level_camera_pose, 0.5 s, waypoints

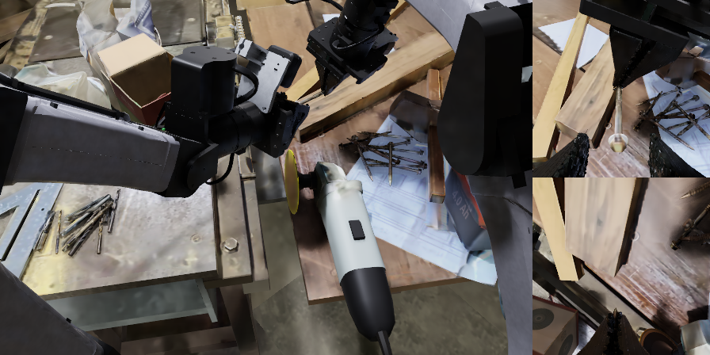R 73 441 548, -25 95 18, 67 30 -68, 4. L 13 417 480, 61 37 70, 76 -1 -65, 40. Camera 567, -4 77 64, 100 6 0
R518610387475595518567530432004 L503604370561537570576499435040

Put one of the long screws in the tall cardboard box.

R518603387473593523565535433000 L505600372562533571576499435039
